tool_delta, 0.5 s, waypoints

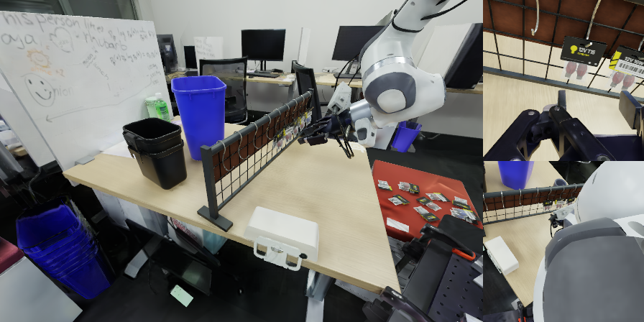R 215 296 616, -65 56 51, 50 -19 85, 58. Camera 460, -1 54 84, 100 1 0

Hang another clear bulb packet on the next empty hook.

R495537393484487437499
